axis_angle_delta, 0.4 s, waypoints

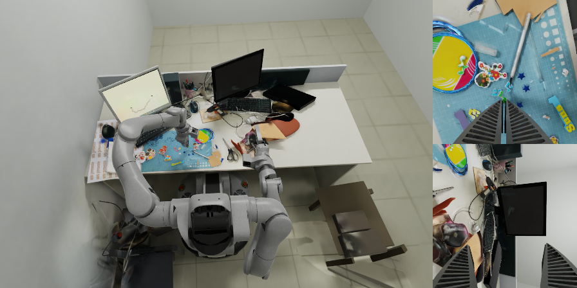R 439 -240 286, 94 2 -33, 33 2 94, 119. L 540 158 38, 0 0 -100, -97 26 0, 3. Camera -189 -26 1308, 50 -1 -87, -4 -100 -2

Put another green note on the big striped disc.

right gripper: 11.9
left position: 4.2 -3.3 0.8; rotation: -0.11 -0.34 0.93 13.2; gripper: 0.2
